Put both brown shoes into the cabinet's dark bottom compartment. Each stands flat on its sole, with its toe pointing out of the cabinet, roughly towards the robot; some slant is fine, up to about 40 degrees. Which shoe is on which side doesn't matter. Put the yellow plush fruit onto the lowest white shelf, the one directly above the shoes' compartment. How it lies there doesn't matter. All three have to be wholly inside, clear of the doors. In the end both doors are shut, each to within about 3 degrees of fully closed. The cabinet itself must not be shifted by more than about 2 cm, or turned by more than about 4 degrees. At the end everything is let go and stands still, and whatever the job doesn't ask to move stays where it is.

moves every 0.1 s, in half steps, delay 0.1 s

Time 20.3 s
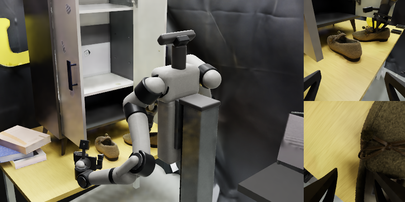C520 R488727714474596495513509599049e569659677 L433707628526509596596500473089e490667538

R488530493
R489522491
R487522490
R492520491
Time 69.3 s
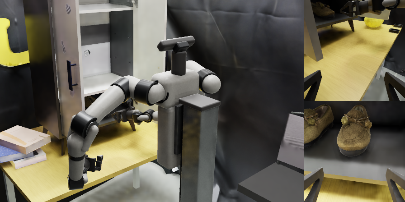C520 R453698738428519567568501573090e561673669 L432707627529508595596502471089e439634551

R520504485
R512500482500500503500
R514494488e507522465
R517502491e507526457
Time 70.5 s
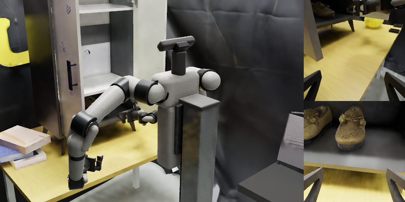C520 R459697734429518567569501573090e567681655 L432707627529508595596502471089e439634550

R523506480507494503500
R544514461513488506500
R562532452513486503500e563514438
R566534453514486501500e558512431
R560524448513486506500
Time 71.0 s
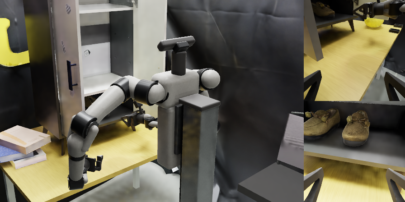C520 R468699726422508562562497578090e574682648 L432707627529508595596502471089e439634550

R536518465507490503500
R541518471509492502500
R547510461515488507500e539496464
R560522453516486505500e547492461
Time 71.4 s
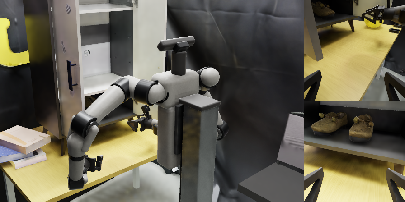C520 R476700718417499556556492583090e583681641 L432707627529508595596502471089e439634550

R540528460507490501500
R539522464509490502500
R548514462515488504500
R560528454514486501500
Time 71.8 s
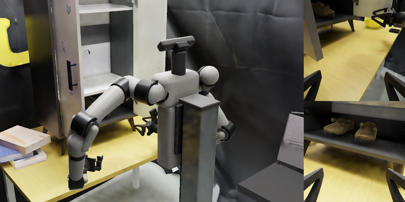C520 R485701711413491549550487586090e589680636 L432707627529508595596502471089e439634550

R540530460507490501500
R540524466509490502500
R548516459513486506500
R560526453515486504500
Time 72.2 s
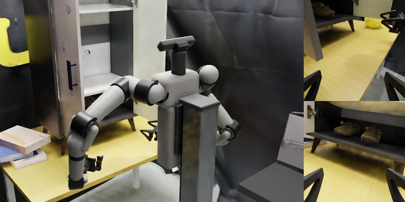C520 R493704703410484540543482588090e594678634 L432707627529508595596502471089e439634550

R542528464507490501500
R544522477506492499500e526484516
R559514478509490502500e528480525
R572524478509488502500
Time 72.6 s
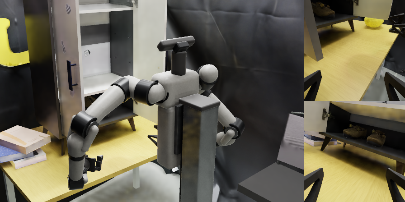C520 R503709695407481532536477590090e598675635 L432707627529508595596502471089e439634550

R546516488505492504500
R542514515497498500500
R550508537493500499500
R561514546491498495500
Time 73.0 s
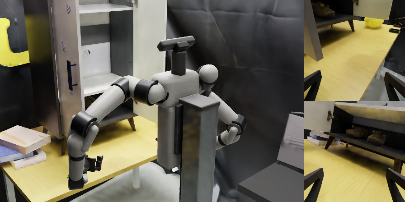C520 R513712697407480531535479592090e602672639 L432707627529508595596502471089e439634550

R537506530e515478542
R525502536493500497500
R527502555487506497500
R537504573485508493500
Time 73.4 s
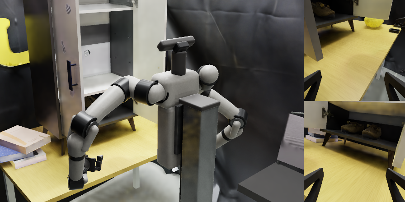C520 R520713705407483533536486592090e605667647 L432707627529508595596502471089e439634550

R522502549491504495500
R519502546489504494500
R525504558483508492500
R529498569485510490500
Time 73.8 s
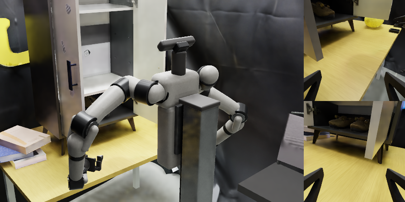C520 R526715716409492540541495591090e607662653 L432707627529508595596502471089e439634550

R514490547494504495500
R514488550493508492500
R522490562486514489500
R528484577486516489500
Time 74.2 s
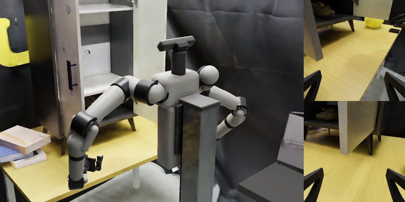C520 R529713727411500546546500589090e609656659 L432707627529508595596502471089e439634550

R517490547493510492500
R513490541492512491500
R517482559487518487500
R520480565491516485500
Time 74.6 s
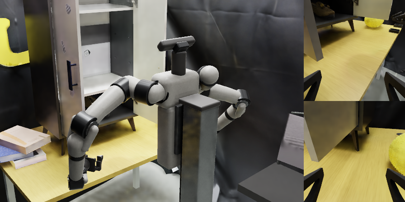C520 R533711738417511555556504583090e610648666 L432707627529508595596502471089e439634550

R517478565491516485500
R519480566487522484500
R514476560491518485500
R514472562493516487500
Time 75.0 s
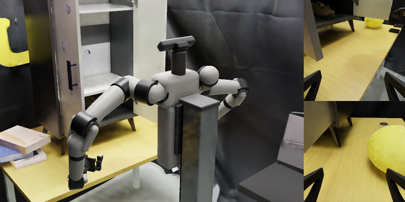C520 R537707750427523564566504575090e609637674 L432707627529508595596502471089e439634550

R517476568490520484500
R512474561493516487500
R510472554493514489500
R514480550492516488500
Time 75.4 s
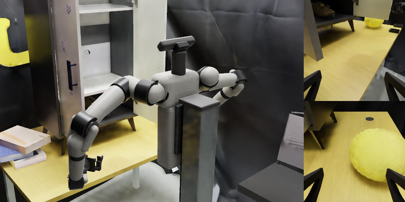C520 R540704762437535570575504566090e607629680 L432707627529508595596502471089e439634550

R511480547495514491500
R506478541498512493500
R506484531498510496500
R507490523497508497500
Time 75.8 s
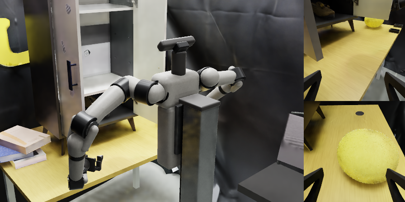C520 R541701768444541572579501561090e606627681 L432707627529508595596502471089e439634550

R510492523498508496500
R510488526500508497500
R508486525500508497500
R510488523500508497500
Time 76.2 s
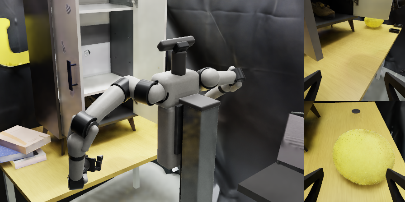C520 R542701771448545573581501558090e606627681 L432707627529508595596502471089e439634550

R510488523500508497500
R509490520500506497500
R506492515
R506494512
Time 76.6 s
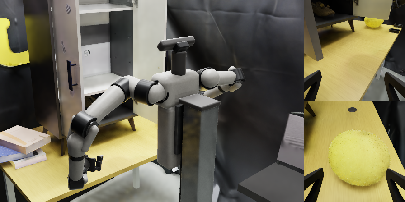C520 R542700773450546573583500556090e606627681 L432707627529508595596502471089e439634550

R504496508
R504494508
R505492509
R505492509
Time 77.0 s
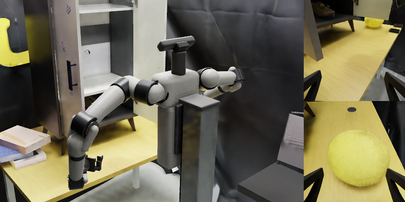C520 R542700773450547573583501556090e606628681 L432707627529508595596502471089e439634550

R505494507
R502498504
hold
hold
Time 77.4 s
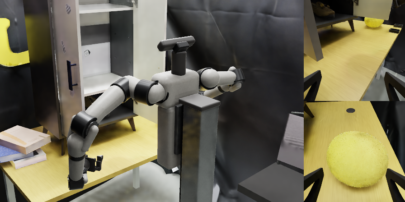C520 R543699774451546574583500555090e606629681 L432707627529508595596502471089e439634550

hold
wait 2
R481518508498502499500
R461536517496504499500
R452548528496506505500
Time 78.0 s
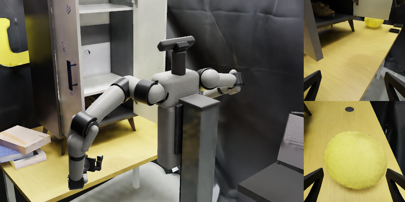C520 R541701776453547574584498554090e605634680 L432707627529508595596502471089e439634550

R456546536
R464522532
R465514528501498506500
R469518526
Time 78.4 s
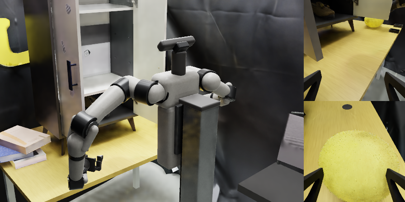C520 R536709784455547576586499551090e595649680 L432707627529508595596502471089e439634550

R469524519
R471516510
R477512510
R480512509
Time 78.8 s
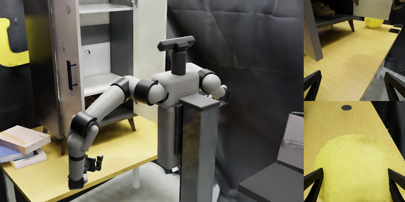C520 R533712788455547576586500551090e589652681 L432707627529508595596502471089e439634550

R482514506
R482514503
R482512503
R481512505
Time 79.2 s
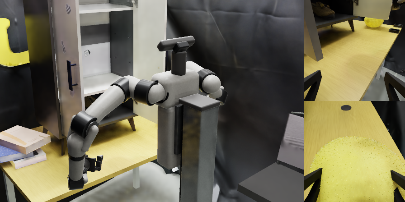C520 R532713790455547576586500551090e585653683 L432707627529508595596502471089e439634550

R482512503e480514499
R486508499497496500460
R488508496496496502460
R494508495499498502460
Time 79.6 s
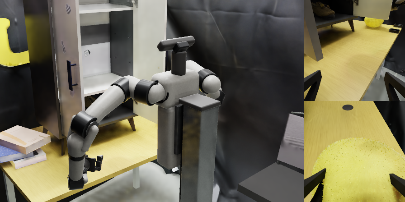C520 R530714791454548575585500552056e583654683 L432707627529508595596502471089e439634550

R494506495499498502460
R494504495500498500461
R494504495500498500469
R495504496500498500470
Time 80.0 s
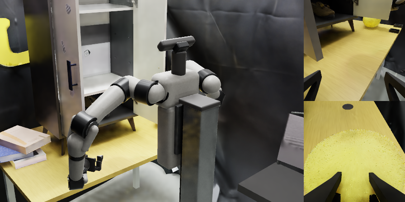C520 R530714791454548575585500552031e583654683 L432707627529508595596502471089e439634550

R497502498500498500470
R496502499500498500470
R497502498
R497502498
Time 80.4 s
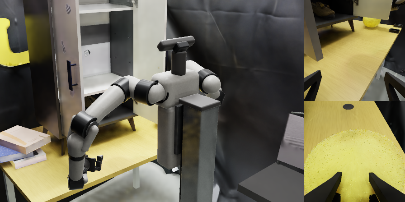C520 R530714791454548575585500553031e584654683 L432707627529508595596502471089e439634550

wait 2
R512476494
R527450488499498502490
R544446474498492499490
R550456460498486496490
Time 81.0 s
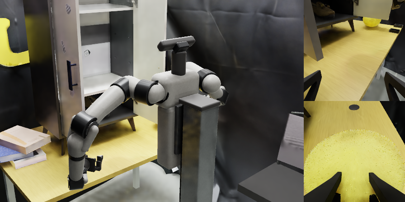C520 R531708787449548572582503557031e591650681 L432707627529508595596502471089e439634550

R537472445497482497490
R531490433493478499490
R528494430493476499490
R530492440495478496490
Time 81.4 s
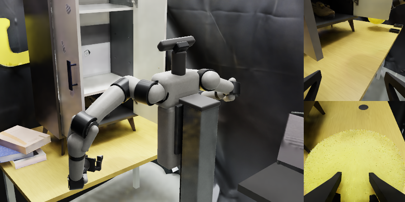C520 R537703774439550562574507567031e604640678 L432707627529508595596502471089e439634550

R515498456497484495490e528470487
R498514470496490492490e512514482
R507518449492488501490
R522510431490480500490
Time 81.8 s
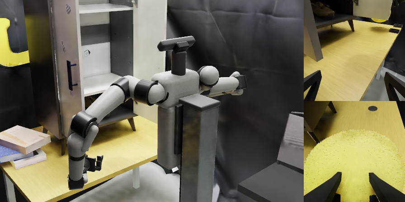C520 R538700768434551555567508574031e610636673 L432707627529508595596502471089e439634551

R524504419490478502490
R518514445492488501490e516552438
R518512448492488501490e509548443
R511484445495482503490
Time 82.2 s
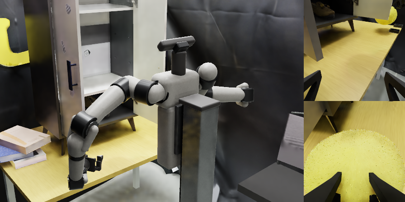C520 R542702754427555541556514582031e615645660 L432707627529508595596502471089e439634550

R512466443498478506490
R511494458496486502490
R517508450493488499490e498534452
R517498437493480499490e497538443
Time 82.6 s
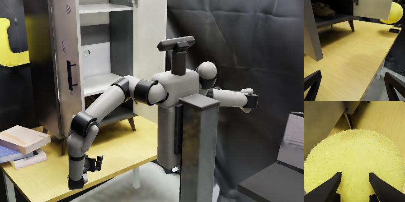C520 R544698744421554529544516588031e617649651 L432707627529508595596502471089e439634550

R517480434495478506490
R511480468500488503490
R504492457496486502490
R509492438493480502490e492526455
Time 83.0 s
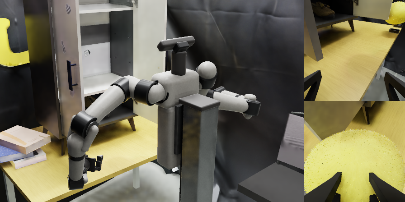C520 R546694733416552517531521593031e617654641 L432707627529508595596502471089e439634550

R512486430495478503490e488532447
R501484434495480509490
R490478436497476510490
R486486435495476509490
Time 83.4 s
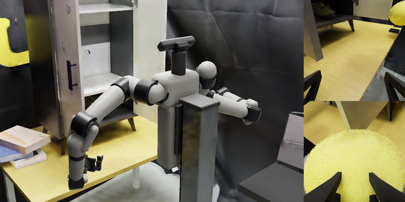C520 R546691718412548499513526596031e615658633 L432707627529508595596502471089e439634550

R478488441497480510490e481528467
R465484444499482514490e478532470
R456482447499482517490
R447484458501484518490
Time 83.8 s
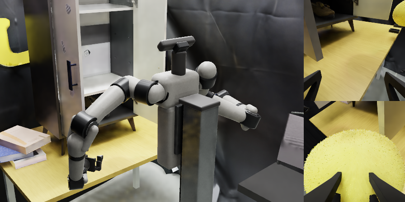C520 R541689706410541486498530596031e612662628 L432707627529508595596502471089e439634550

R439486461501484518490e476530491
R433484462499486520490e472534493
R458486482503492512490
R460490486503494512490
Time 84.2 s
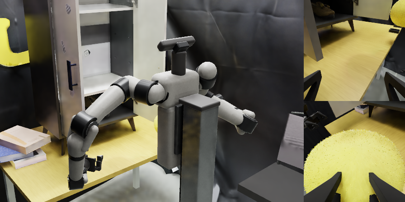C520 R530688698408530476486531594031e609667626 L432707627529508595596502471089e439634550

R444488481503492518490
R427488473502490520490
R456488488503494512490e481520505
R455486489503494512490e479520507
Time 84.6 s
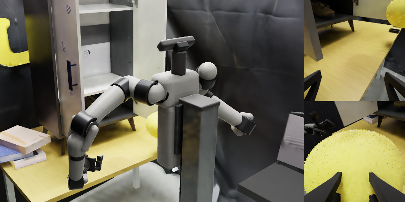C520 R519686693407519470476529593031e606669627 L432707627529508595596502471089e439634551

R441486484502494517490
R429484474502492520490
R456486491506496512490
R455482495505498509490
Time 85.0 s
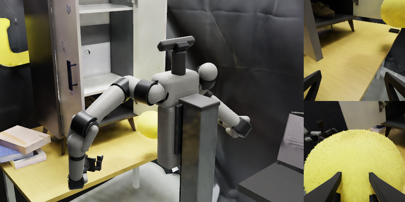C520 R509685688407509465469527591031e603672629 L432707627529508595596502471089e439634551

R440476495506498512490
R426470487505496517490
R454478499505500509490
R455474502507502508490
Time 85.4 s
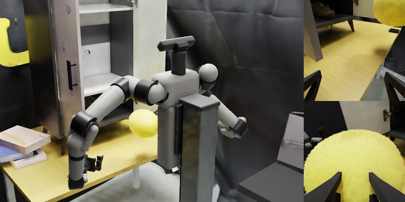C520 R499682686407504463465524591031e600674632 L432707627529508595596502471089e439634551

R442468502507504508490
R430458498506502512490
R457470506505502507490
R443462514505506504490e485502544
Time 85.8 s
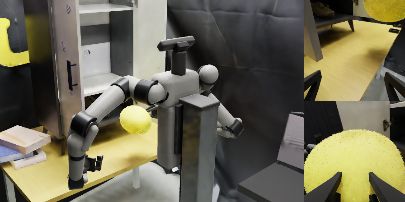C520 R488677685407499464465520591031e596676637 L432707627529508595596502471089e439634551

R417448518508512503490e473504560
R405428519512512504490
R410424530513518500490
R410422533512518502490
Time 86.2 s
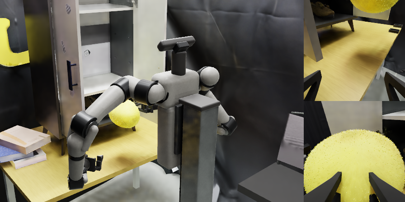C520 R472668689404500472473517595031e590677647 L432707627529508595596502471089e439634551

R411418532512518502490e437494575
R411422534512520502490e432488576
R411426534510518500490
R411426534510518500490
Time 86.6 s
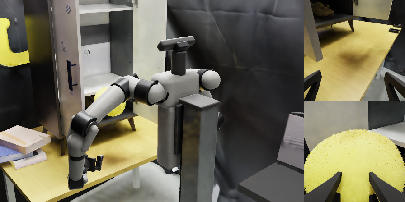C520 R452652694401502485486510598031e574676661 L432707627529508595596502471089e439634551

R410420536512520502490
R410420539510520503490
R412422540509520502490e406462551
R425438543507518501490e420462543
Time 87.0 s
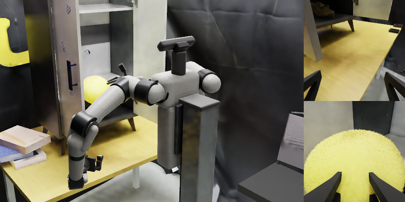C520 R434640702400503499499505600031e556672671 L432707627529508595596502471089e439634551

R438446540506516499490
R445460540504518498490
R464474523503512500490
R466474529503512500490
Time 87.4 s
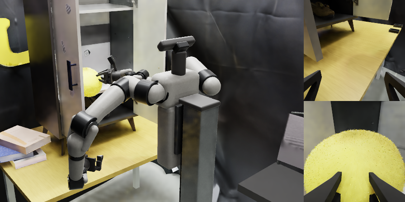C520 R423632708400504509509502600031e543666676 L432707627529508595596502471089e439634551

R459480549502516497490
R452472557502520497490
R469472532503512500490
R471474536502512501490
